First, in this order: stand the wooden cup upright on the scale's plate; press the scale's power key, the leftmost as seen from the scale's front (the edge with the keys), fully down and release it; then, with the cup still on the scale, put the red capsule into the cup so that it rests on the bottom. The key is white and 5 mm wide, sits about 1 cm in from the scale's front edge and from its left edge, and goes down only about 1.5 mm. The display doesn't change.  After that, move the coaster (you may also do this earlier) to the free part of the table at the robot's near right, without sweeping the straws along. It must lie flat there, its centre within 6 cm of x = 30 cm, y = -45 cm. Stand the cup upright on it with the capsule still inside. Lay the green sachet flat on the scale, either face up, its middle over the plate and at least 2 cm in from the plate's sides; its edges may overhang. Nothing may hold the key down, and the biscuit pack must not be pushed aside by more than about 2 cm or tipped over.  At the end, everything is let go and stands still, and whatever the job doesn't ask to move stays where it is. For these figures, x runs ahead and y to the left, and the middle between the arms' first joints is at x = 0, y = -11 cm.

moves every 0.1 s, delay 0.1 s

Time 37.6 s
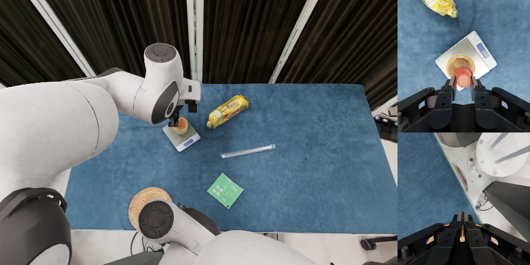C567 R479703258499600499451499413001e538549223 L480685345500600501499501400021e443559251

L507502503
L505501501
L503500500
hold
L501499498
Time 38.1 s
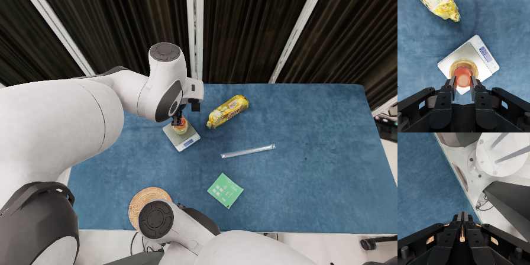C567 R479703258499600499451499413001e538549223 L481686346500600501499501400021e444560252

L501499499
L500499499
hold
hold
hold
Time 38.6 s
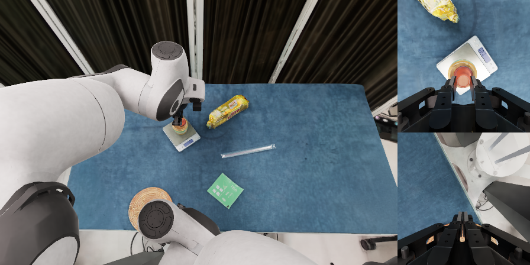C567 R479703258499600499451499413001e538549223 L481685345500600500499500400021e444560253

hold
hold
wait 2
L500505500
L500511501
L500515502
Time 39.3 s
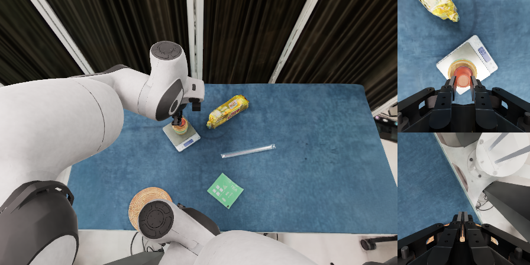C567 R479703258499600499451499413001e538549223 L481686345500600499499499400021e443560253

L500518503
L501516505
L501514507
L501513506
L501511506
